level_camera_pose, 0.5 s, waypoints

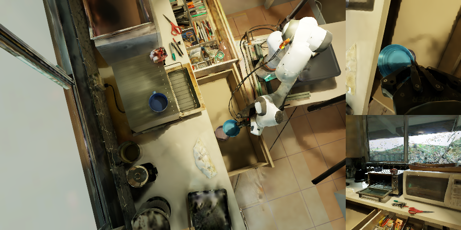R 436 1514 216, -41 91 2, 79 34 52, 4. Camera 1773, 0 98 18, 100 0 0
R609879304459591502579534552004

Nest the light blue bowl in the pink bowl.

R607908301457590505581536546000
